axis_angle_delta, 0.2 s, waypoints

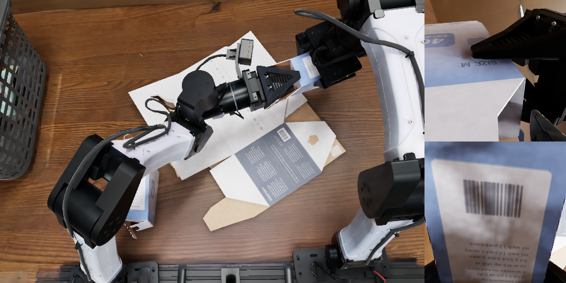R 362 -204 247, 16 25 -96, -91 -34 -24, 61. L 341 -163 245, 17 -98 9, -26 4 96, 51. Camera 9 -30 870, 33 4 -94, -7 -99 -7

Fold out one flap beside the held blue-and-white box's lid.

right position: 0.0 0.1 0.1; rotation: 0.40 0.59 -0.70 0.2; gripper: 2.0
left position: -1.4 1.2 3.5; rotation: -0.51 -0.86 -0.04 2.8; gripper: 5.0
